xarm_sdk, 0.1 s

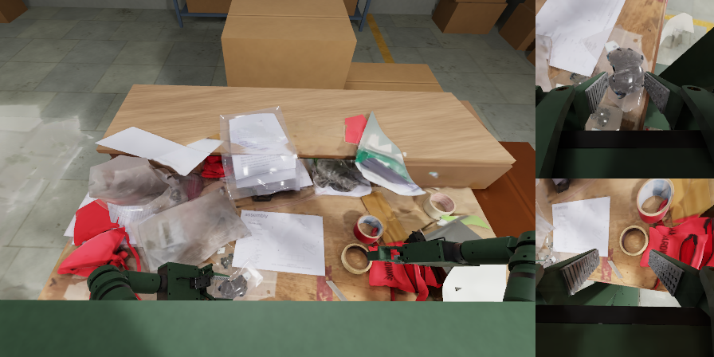R 342 -313 173, 27 27 -93, -1 -96 -28, 73. L 289 118 54, 13 -57 -81, -97 -22 0, 55. Base. Head 0 54. Camera 115 0 849, 58 0 -81, 0 -100 1
right.set_servo_cartesian([342.1, -312.6, 172.7, -163.0, -14.6, -4.9])
right.set_gripper_position(731)
left.set_servo_cartesian([288.9, 117.9, 54.0, -179.8, -35.8, -77.3])
left.set_gripper_position(546)
base.move(0.0, 0.0, 0.0)
head.move(0.0, 54.3)

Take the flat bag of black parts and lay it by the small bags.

right.set_servo_cartesian([342.7, -361.5, 175.7, -162.5, -9.8, -13.9])
right.set_gripper_position(735)
left.set_servo_cartesian([274.6, 133.0, 37.5, -180.1, -35.6, -76.6])
left.set_gripper_position(487)
base.move(0.0, 0.0, 0.1)
